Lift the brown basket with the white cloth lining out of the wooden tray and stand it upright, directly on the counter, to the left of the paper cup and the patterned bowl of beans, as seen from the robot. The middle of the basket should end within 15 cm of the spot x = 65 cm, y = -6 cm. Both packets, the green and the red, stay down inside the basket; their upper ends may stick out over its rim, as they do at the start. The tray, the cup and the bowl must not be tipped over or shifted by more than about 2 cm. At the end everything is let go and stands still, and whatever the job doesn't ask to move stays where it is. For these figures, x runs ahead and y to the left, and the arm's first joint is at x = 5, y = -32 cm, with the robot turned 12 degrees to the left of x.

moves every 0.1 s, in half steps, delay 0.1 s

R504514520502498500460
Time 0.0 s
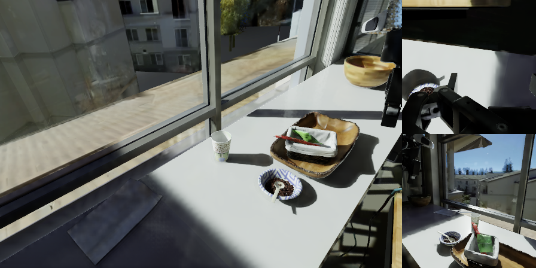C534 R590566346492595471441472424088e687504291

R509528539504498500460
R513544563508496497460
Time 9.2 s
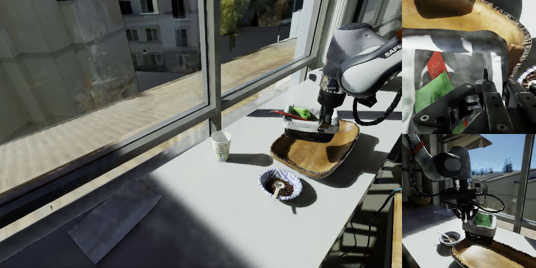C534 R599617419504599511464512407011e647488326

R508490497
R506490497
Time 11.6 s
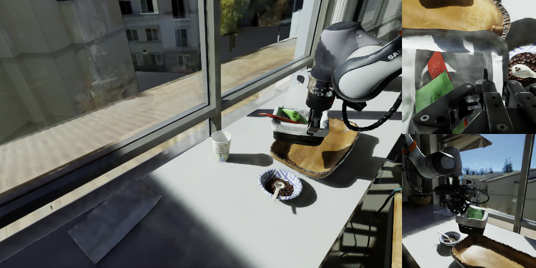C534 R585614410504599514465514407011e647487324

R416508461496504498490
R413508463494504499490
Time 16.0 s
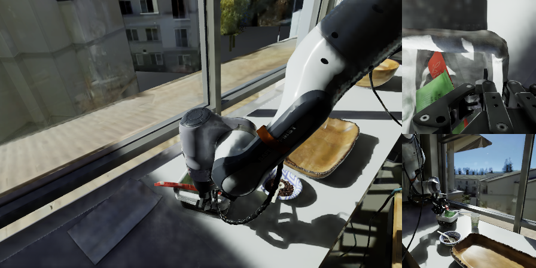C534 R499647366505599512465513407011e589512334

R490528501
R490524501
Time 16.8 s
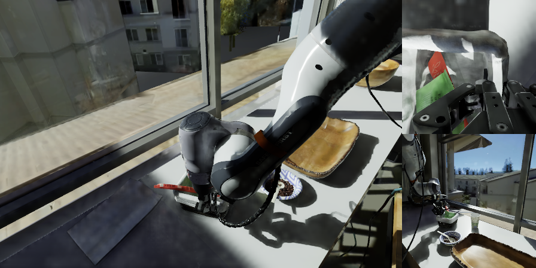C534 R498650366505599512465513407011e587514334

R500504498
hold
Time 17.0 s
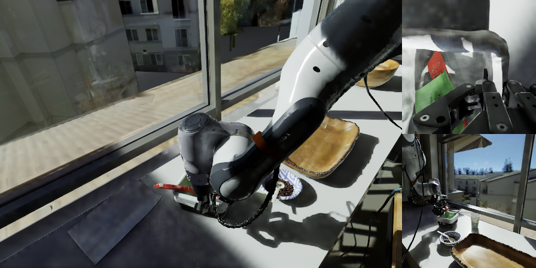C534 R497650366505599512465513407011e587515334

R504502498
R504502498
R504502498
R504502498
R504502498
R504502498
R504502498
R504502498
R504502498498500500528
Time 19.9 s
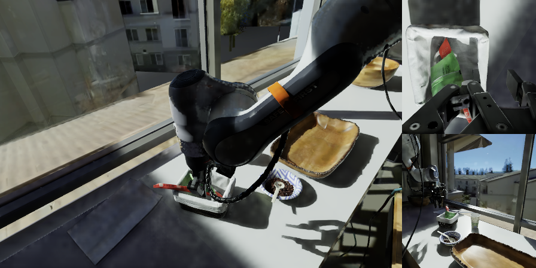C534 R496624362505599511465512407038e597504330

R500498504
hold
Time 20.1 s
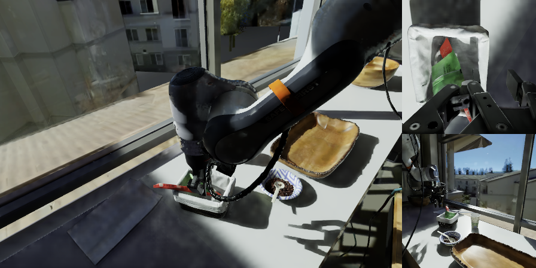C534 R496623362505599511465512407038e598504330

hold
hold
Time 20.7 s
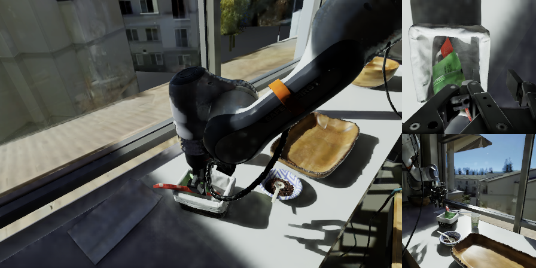C534 R497623362505599511465512407038e598504330

hold
hold
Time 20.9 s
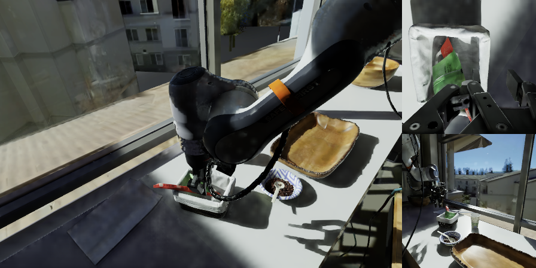C534 R497623362505599511465512407038e598504330

hold
hold
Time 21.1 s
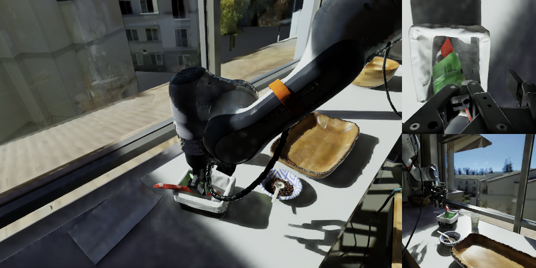C534 R497623362505599511465512407038e598504330

hold
hold
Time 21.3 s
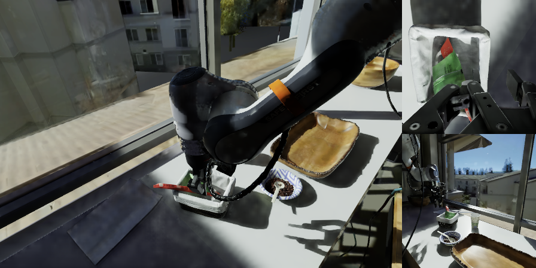C534 R497623362505599511465512407038e598504330

hold
hold
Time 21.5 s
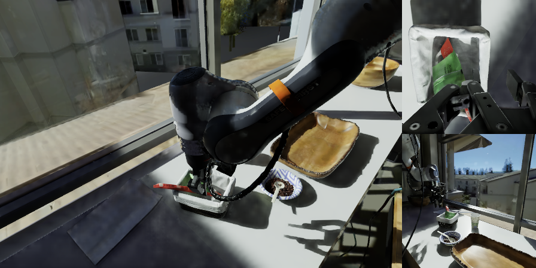C534 R497623362505599511465512407038e598504330

done
